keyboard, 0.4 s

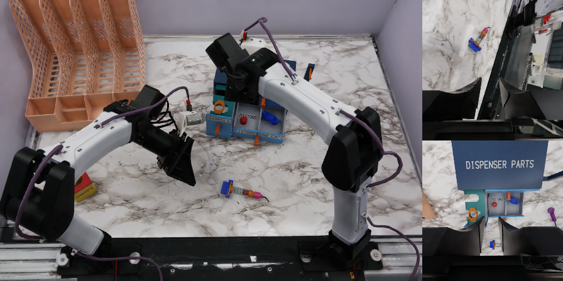R 88 749 564, 13 79 60, 98 -2 -19, 35. L -48 788 353, 80 55 -22, 30 -70 -64, 45. Camera 917, 1 87 50, 100 -1 0

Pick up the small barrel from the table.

R> x1 L> d25 f17 s12 i11 e11 j4
